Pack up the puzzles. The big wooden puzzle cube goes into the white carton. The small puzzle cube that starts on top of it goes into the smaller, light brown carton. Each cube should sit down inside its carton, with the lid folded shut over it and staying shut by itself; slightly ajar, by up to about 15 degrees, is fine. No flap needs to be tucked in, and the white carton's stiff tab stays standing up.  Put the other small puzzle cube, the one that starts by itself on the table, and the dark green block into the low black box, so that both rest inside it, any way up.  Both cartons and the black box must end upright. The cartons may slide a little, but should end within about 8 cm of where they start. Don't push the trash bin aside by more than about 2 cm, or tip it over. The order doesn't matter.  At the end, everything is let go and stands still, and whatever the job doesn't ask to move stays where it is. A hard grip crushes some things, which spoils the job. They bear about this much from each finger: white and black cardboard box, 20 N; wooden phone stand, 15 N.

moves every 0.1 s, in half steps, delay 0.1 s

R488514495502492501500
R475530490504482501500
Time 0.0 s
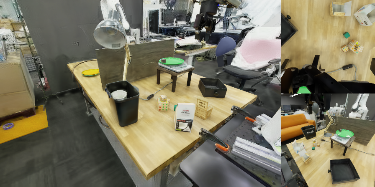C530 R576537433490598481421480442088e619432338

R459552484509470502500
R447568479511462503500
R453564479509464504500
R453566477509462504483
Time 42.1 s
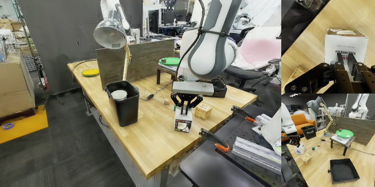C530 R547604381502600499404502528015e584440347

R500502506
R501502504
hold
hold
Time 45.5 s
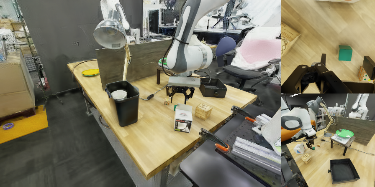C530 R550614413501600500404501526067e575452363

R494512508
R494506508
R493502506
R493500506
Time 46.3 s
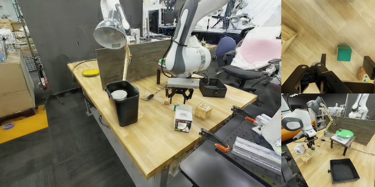C530 R549615414501600500404501526067e574453365

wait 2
R498506501
R498512499
R498518499
R498522501500498500500
R499524502
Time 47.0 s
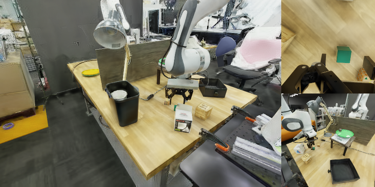C530 R549617413500600499403501526067e573454366

R501526502
R501524502
R501522502
R499516502
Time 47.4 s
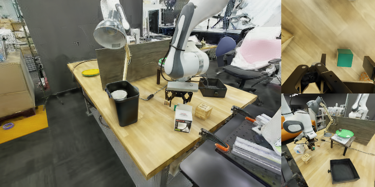C530 R549620413501600499403501525067e572457368

R499508502
R499504502
hold
R498498501502500499460
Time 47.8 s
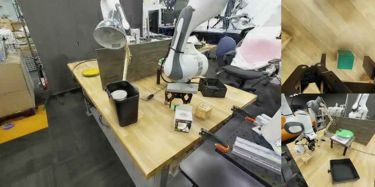C530 R549622413501600499403501525067e572458369

R500498500502500499460
R500498500500500500460
R499500498500500500460
R499500498500500500460
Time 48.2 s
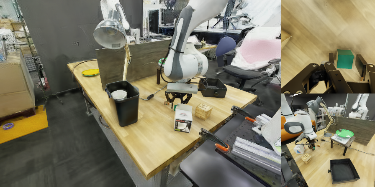C530 R549622414501600500403501525032e572458369

R499500498500500500467
R502500499500500500474
R501500498500500500474
R501500498500500500474
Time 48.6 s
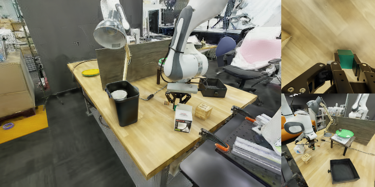C530 R549622414500600500403500526025e572457369

R501500498
R502500499
R502500499
hold
R509482504
R517466508
R541444522
R564422533
R579416535
R583418534
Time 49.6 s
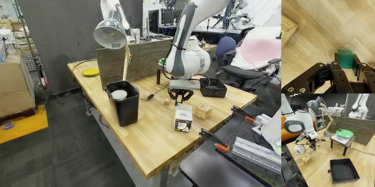C530 R555616420501600502404500526025e576454368

R582424530
R560444517
R562452517
R565454520
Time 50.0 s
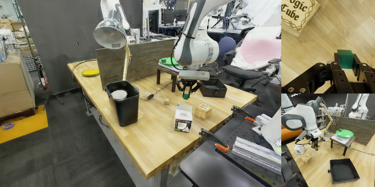C530 R566608425500600502404500527025e583449367

R575454528
R561460521
R564460523
R566460524
